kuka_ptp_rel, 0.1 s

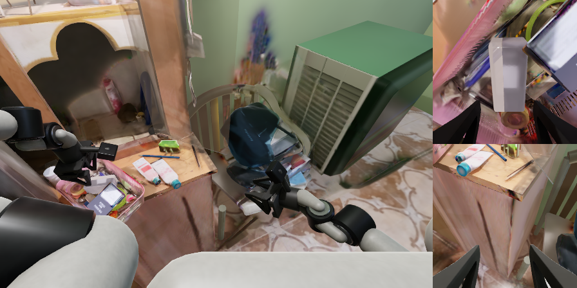R joints 28 53 -13 -138 13 15 -26, 400 -39 46, 49 77 -40, 84 -53 0, 49. L joints 27 126 16 -114 31 6 -49, 428 431 74, 1 -3 -100, -99 -12 -1, 51. Torso joints 635. Base. Camera 66 61 578, 69 1 -72, 0 -100 -1

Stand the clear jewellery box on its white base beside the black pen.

R: GRIP(49.1)
L: PTP_REL {A1 3.11, A2 -0.03, A3 2.28, A4 0.96, A5 0.00, A6 0.02, A7 0.44}
L: GRIP(51.5)
